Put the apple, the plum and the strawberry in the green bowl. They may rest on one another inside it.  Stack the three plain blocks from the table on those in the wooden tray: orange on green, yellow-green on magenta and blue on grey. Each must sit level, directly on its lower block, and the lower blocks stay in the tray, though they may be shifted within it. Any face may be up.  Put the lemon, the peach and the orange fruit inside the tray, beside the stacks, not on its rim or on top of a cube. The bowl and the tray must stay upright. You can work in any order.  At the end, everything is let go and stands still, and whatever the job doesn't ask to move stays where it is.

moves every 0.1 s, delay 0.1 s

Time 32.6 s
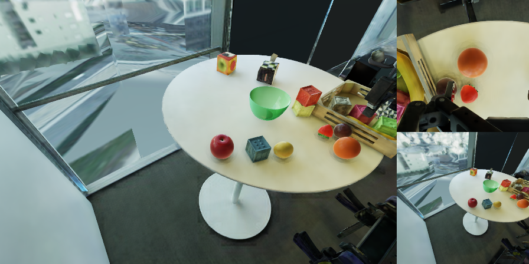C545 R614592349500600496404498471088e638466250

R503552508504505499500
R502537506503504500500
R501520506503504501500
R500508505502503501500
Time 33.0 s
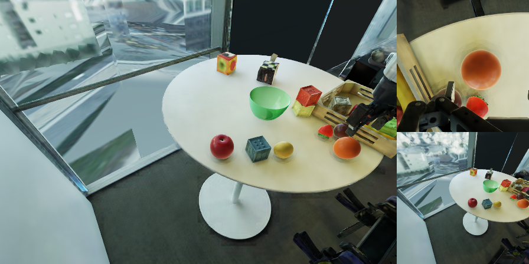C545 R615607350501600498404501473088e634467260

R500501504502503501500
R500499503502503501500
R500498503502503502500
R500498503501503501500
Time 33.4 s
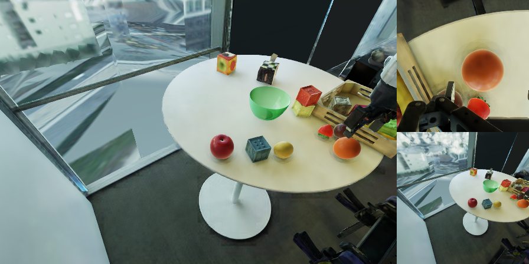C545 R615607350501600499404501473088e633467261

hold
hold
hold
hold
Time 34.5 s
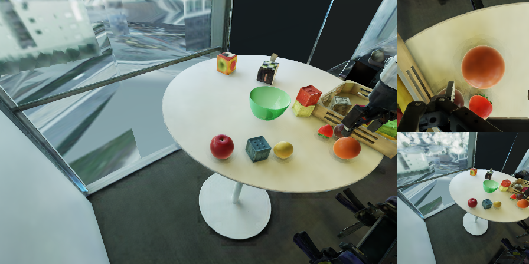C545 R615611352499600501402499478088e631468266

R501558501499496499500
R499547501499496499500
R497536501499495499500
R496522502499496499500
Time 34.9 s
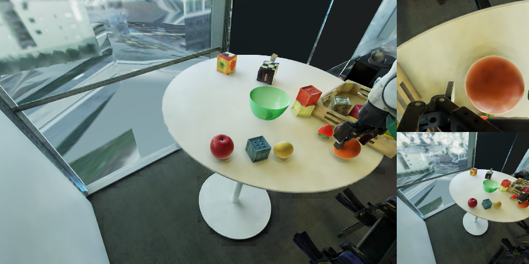C545 R616625351500600501402500479088e625471277

R496512504499496500500
R496506504500496500460
R496503504500496500460
R496503502500496500460
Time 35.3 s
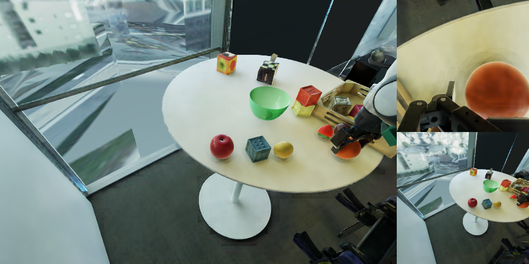C545 R616627351500600501402500479076e624473280

R497503501499496500460
R497504499499496500460
R498504498499497500460
R498496496499497500460
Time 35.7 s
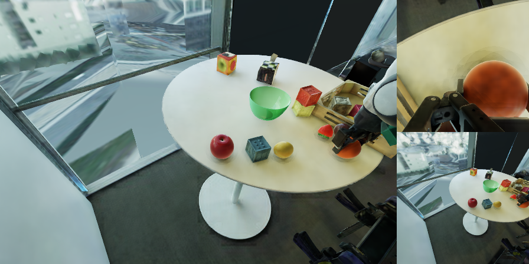C545 R616627352500600501403500477067e624472280

R498489495499497500460
R499473497
R501457498
R511444515498500500490
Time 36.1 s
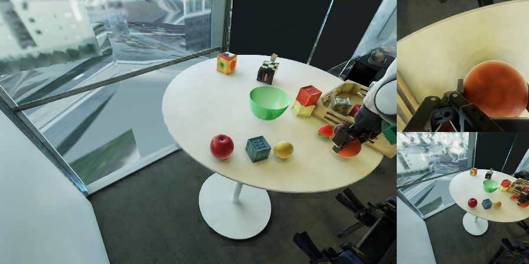C545 R616624352500600501403500475067e625471277

R520436533499503500490
R532445554499505499490
R541458567498505499490
R548476575497505498490
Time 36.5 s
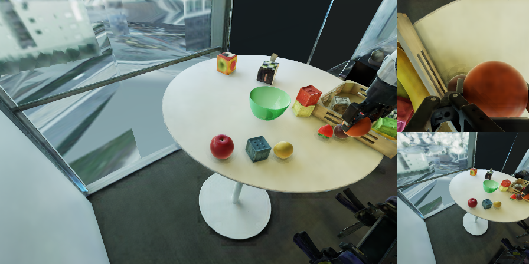C545 R622607365498600503402499480067e630470272

R550490580496505498490
R549503584495505498490
R547511587495504498490
R545515587495503498490
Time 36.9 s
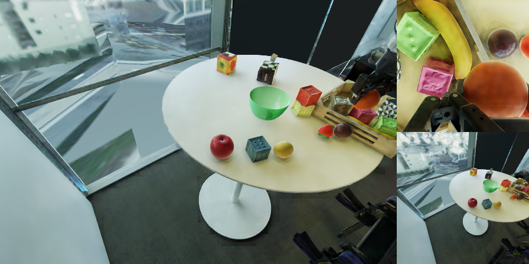C545 R636602388498600504401499488067e629474284

R544517586495503498490
R538518576495502499490
R532518567496501499490
R522516551496500500490
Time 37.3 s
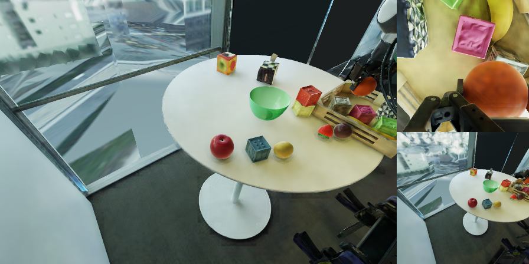C545 R649605409500600503400501493067e628485301

R513514539497499500490
R504509524497498501490
R499505514497498501490
R497502507497498502490
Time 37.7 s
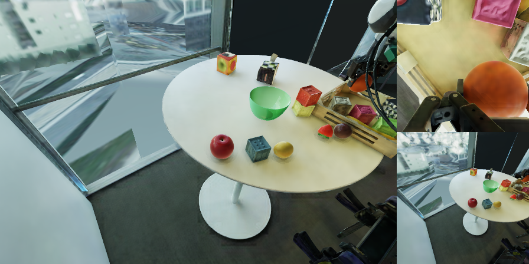C545 R653608418502600502400502494067e628492309

R496500503497498502490
R497500502497498502490
R497501501497498501490
R498501501498498501490
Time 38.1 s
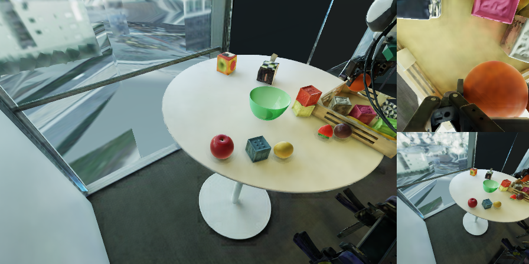C545 R653608419501600501400501494067e628494311

R499502501
hold
hold
hold
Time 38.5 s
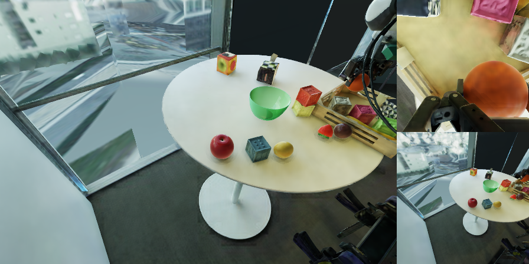C545 R653609419500600500400500492067e629495311

hold
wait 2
R500501505500495500490
R501503511500489500490
R501516513500486500490
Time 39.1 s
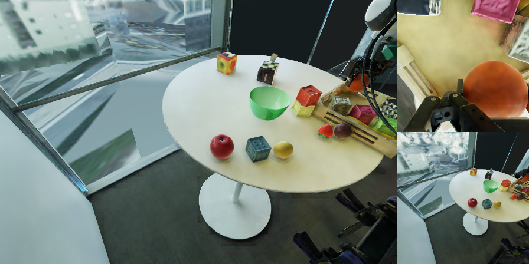C545 R652609420500600500401500488067e629496312

R503528514500485500490
R503539510500489499490
R503544508500493499490
R503538508502497499490
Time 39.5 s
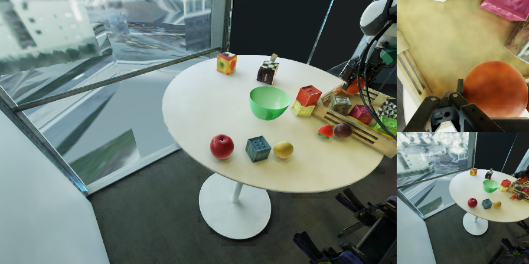C545 R652617421499600498403498476067e630500316

R502530509502499499490
R502521509503500499490
R502515509503500499490
R502509508503500499490
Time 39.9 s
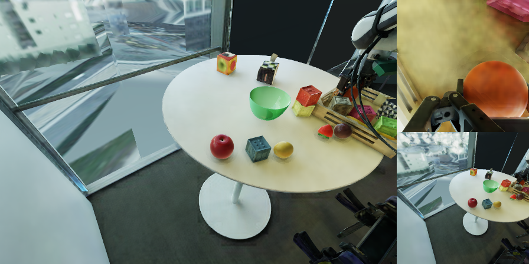C545 R653625421499600497403498476067e631504319

R502505507503500499490
R501502506503500499514
R501501505504500499512
R501501504503500499512
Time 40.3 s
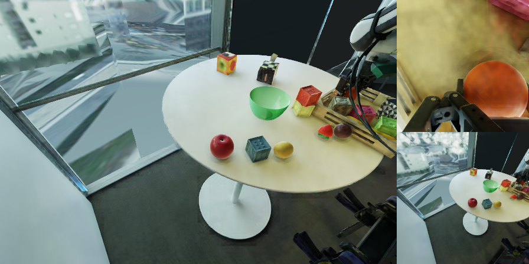C545 R653626422499600497403499476073e631505319

R501501502503500499506
R500495500503500499500
R500488498503500499500
R500472498
R500457498
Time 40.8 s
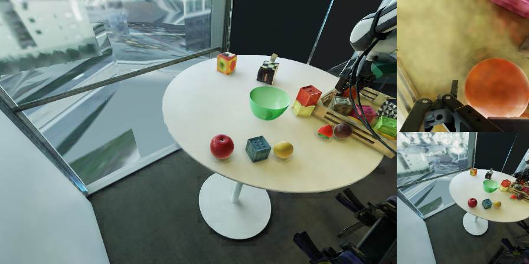C545 R653624423499600498403499476079e631504318

R492438492502499499500
R485426485
R463434471499497498500
R444449459499496497500
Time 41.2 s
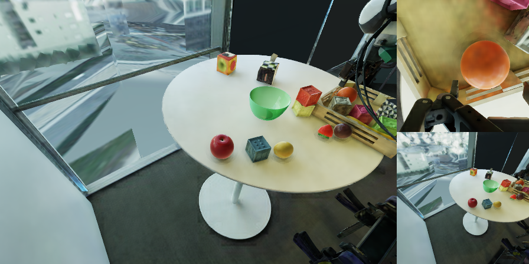C545 R649606424497600501404498473079e629497313

R427472448499496497500
R419489441499496497500
R419499439499496497510
R421501441501496496510
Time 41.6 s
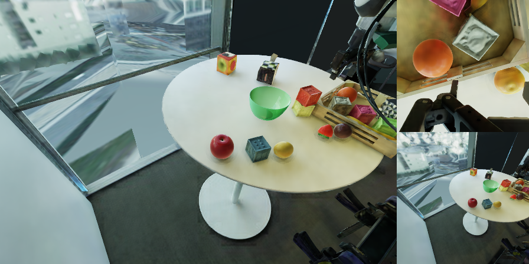C545 R624599413497600498406497466081e623487303

R423501443502497497508
R424499444503497497500
R425498445503496498500
R425498446503496498500
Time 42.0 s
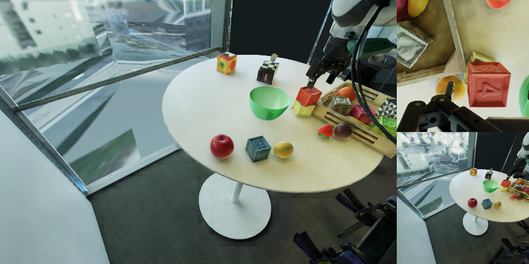C545 R599600399498600497408497460088e617482294

R426498447504496498500
R426499448504496498500
R426499449504496498500
R426500451504496498500
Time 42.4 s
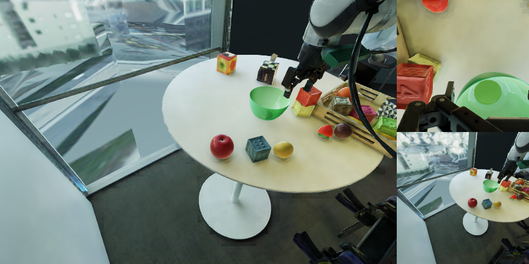C545 R573599385498600497411497454088e613479288

R427500452504496498500
R427500454504496498500
R427502455504497498500
R426503456504497499500
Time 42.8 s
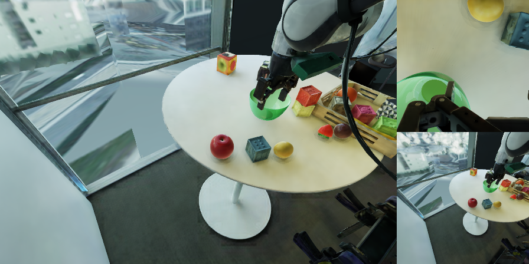C545 R549599370499600497415498448088e607478283

R427507460504497499500
R428512465504498499500
R437519473504499499500
R446524480503500498500
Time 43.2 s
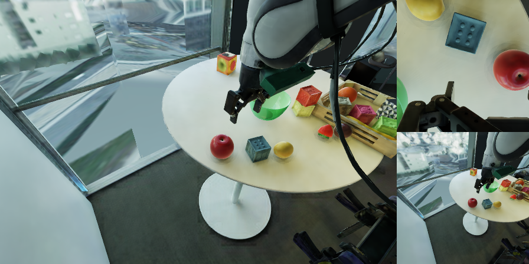C545 R526600356499600497418497443088e602480281

R461524489503500498500
R472522496504501499500
R484516502504502499500
R492510504504502499500
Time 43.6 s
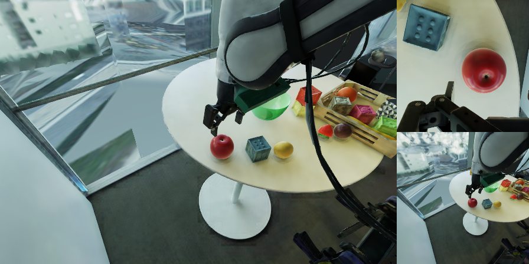C545 R516605352499600497418498442088e596483282

R497506504504502499500
R498504504504502499500
R499504503504502499500
R499504502504502499500
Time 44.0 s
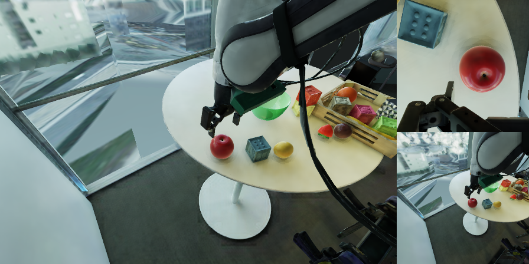C545 R516606353500600497418498442088e595484283

R499504501503502500500
R499504500
R501503499
R503502500
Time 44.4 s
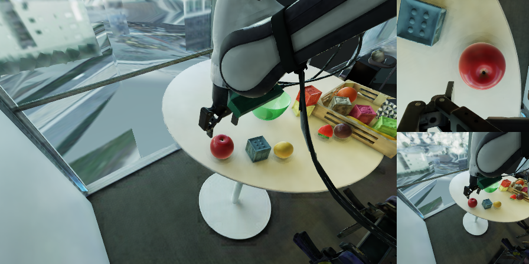C545 R515607353500600500417500444088e594484283

R504500500
R504499500
R502498499
R501498498
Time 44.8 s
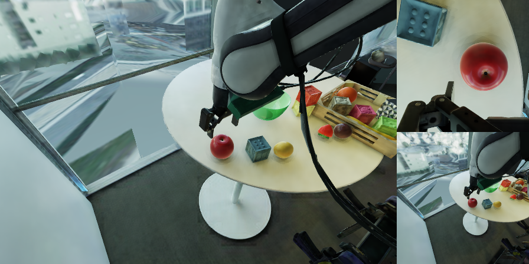C545 R515607353500600500417500444088e594484283

R501498498
R501498498
R501498499
R501497499
R500505500
R500513500
R499532501
R498549502
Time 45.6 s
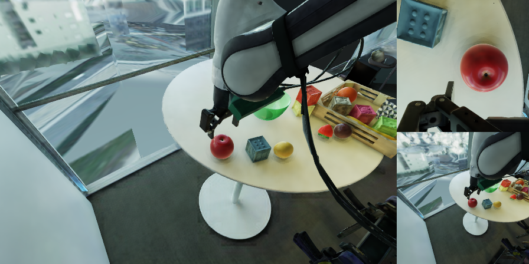C545 R516609353500600500417500444088e593485284

R497557503
R496559504
R495548504
R494536504
